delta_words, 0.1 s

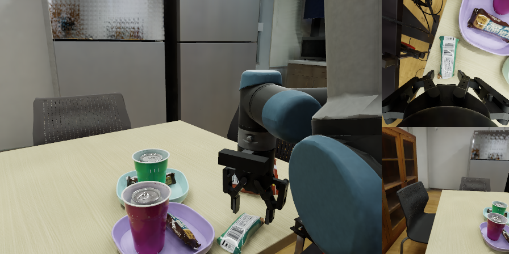R 133 354 541, 0 100 0, -83 0 55, 65. Camera 389, 0 28 96, 100 0 0

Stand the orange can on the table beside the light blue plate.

R right 12 up 64 away 41 open 20
